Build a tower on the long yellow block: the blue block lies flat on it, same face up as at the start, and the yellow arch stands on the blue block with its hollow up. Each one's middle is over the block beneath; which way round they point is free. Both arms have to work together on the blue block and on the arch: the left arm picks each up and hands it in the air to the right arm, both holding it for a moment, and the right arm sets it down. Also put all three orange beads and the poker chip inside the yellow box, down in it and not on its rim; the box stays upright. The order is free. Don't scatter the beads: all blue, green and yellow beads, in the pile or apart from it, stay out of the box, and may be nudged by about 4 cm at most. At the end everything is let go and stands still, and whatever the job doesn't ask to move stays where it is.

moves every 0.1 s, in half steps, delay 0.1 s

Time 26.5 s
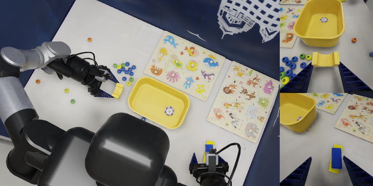C576 R559832275494566575600500508078e554749167 L475834337576557468462500408060e396738329

R446470530500476500500 L504454494
R445468535503474501500 L506452489
R443468534501470502500 L511448484
R455474526500476500500 L510458487
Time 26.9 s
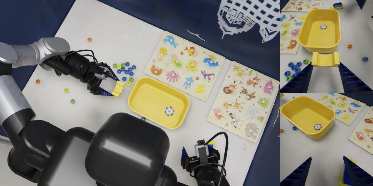C576 R548825282480566572597501526078e561749171 L476824336575557468461500408060e393730329

R455474526503474501500 L515458480
R447472530503468501500 L521452473e483472490
R464480522502478499500 L516464478e485484491
R463480521500476500500 L526466475501502497490
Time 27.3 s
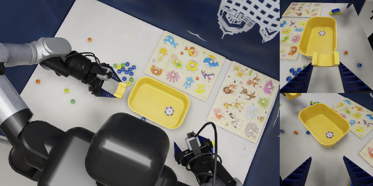C576 R539819287466565568590500544078e572750179 L479815332575558467461499408060e390723328

R451476524501468502500 L535464465
R449470533503462501500 L544462452500504500490
R452474530500462500500 L543474448
R456474528502462499500 L546482445
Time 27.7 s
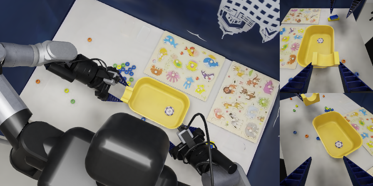C576 R529814293451564559577502563078e580751191 L487809325575558467460500408060e391720328

R456474528502464499500 L549488442
R463478525502468499500 L546494445
R468480523503472501500 L536500453e521512513
R474488516500478500500 L528502464e517512510
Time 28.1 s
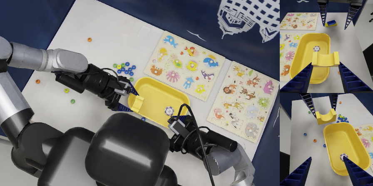C576 R520809298437563546559500581078e586754205 L496807315575558467460500408060e395719331

R487494510500488500500 L519498479
R490494507500490500500 L516496482499504498490
R489496505500488500500 L514500483
R486494508501488502500 L514502483
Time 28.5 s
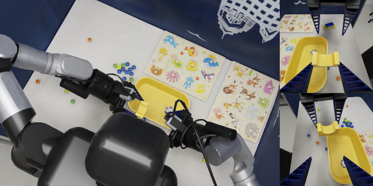C576 R517807300433563539550500586078e588755213 L500806311575557466459500409060e397721332

R489498505500492500500 L511502484
R493498503500492500500 L509502485
R493498503500492500500 L508500488
R493498505 L508500488
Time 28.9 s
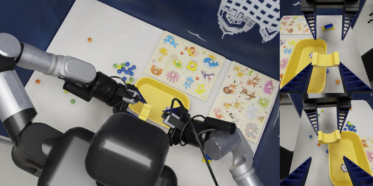C576 R515806301430563535545500590078e588756217 L502807309575557466458500409060e400721333

R493498503498494501500 L508502488
R495498502498494501500 L505502487
L501502493
L500502496
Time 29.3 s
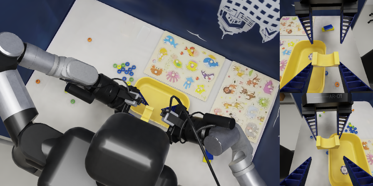C576 R514805302429563532542500591078e588757220 L504807307575557466458500409060e401721334

hold
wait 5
R489502505
R480506509
R484504507
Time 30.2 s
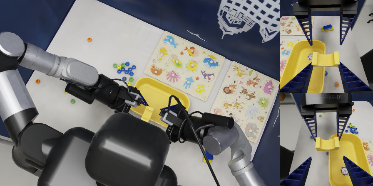C576 R512805303429563532541500591078e587758221 L504807306574557465458500409060e402721334

R487504506
R488504507
R488504507
R490502507
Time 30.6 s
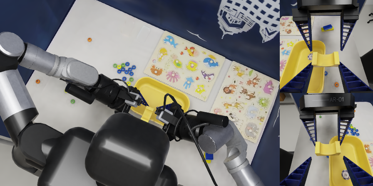C576 R509806304429563532541500591078e586760223 L504807306574557465458500409060e402721334

R490502507
R489502505
R489504505
R495502502
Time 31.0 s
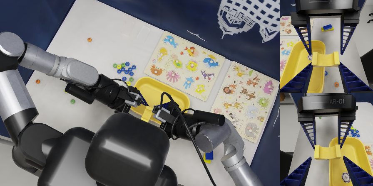C576 R507807305429563532541500591078e585761225 L504807306574557465458500409060e402721334

R499500503500500500471
R501500502500500500471
R501500502500500500483
R500500500500500500490
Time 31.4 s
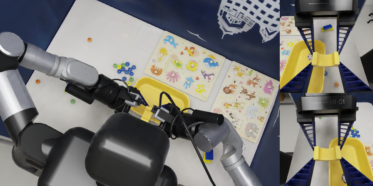C576 R506807306429563532541500591060e585762226 L504807306574557465458500409060e402721334

R500500500500500500490
R500500500500500500490
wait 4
L500498500500500500520
L500498500500500500520
L500500500500500500514
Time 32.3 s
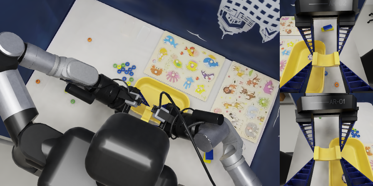C576 R506807306429563532541500591060e585762226 L504807306574557465458500409071e402721334

hold
hold
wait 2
R509500496500508500490 L482500508500490504500
R520500491500516500490 L466498517497480508500
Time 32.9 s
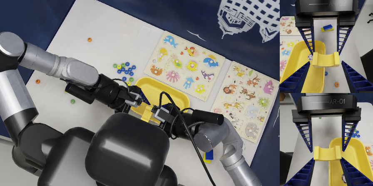C576 R507807306429563532542500591060e585761224 L503807307575558466459500409078e401720334

R531502486500524500490 L455500533496470511460
R537502484502528499490 L453506542497466512460
R536504482500528500490 L454514551497466514469
R536506482500528500490 L461520556497466512489
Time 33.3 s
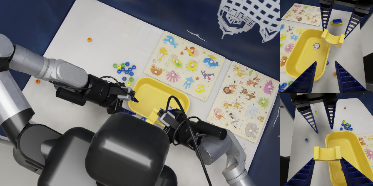C576 R513807303436563544557500582060e585759214 L495808314575563481480495402042e395715331

R523504488500518500490 L477514538499478507500
R521508484500516500490 L476514539499480507500
R531510486502522499490 L469518553498472510500
R524510485500518500490 L474516546500478509500
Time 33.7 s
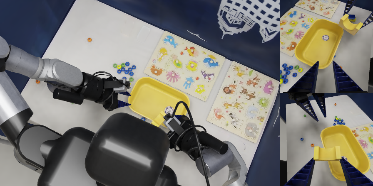C576 R519809300444563554569500572060e584757204 L489811323573568494499492400035e393713329

R524508485500518500490 L474516544499478507500
R530510485500522500490 L468522556498472510500
R526510484498520501490 L471518552498476510500
R526510484500518500490 L474516551499478507500
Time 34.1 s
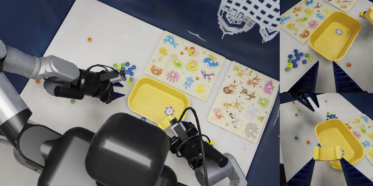C576 R524811297452563561579500562060e580756194 L483815333569573505518490402035e392713328

R530510485500520500490 L467520560500474509500
R528512483500520500490 L470518557500476509500
R528510485500520500490 L470516557499478507500
R531512482501520502490 L467520558499478507500
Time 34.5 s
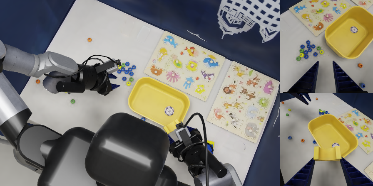C576 R530814294461563567586500550060e574755186 L477819344562577515535490407035e391713328

R534512483500520500490 L466524561500476509500
R535516480500520500490 L465524559498476510500e498516501
R535514480500520500490 L463524560497478508500e497516499
R539516479499520498490 L466518567499476507500
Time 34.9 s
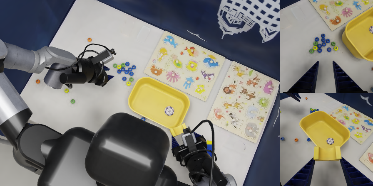C576 R536816291470562572593500538060e568754179 L469825355554581523550491414035e392714329

R525510487500514500490 L480510544500486504500
R526512484498514501490 L481512541500488504500
R538514481500516500490 L471520552499484507500e503518503
R544518476500520500490 L465522564501480506500e503520503
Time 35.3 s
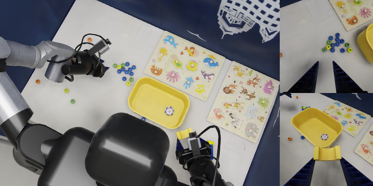C576 R542818288479562575596500527060e562752174 L463828365547584528560493421035e393715330

R530512483499512498490 L480512544501486502500
R531512482500512500490 L482512543500490504500
R543516479500516500490 L471518552498486505500
R550524469497518499490 L464520566501484506500e511520506
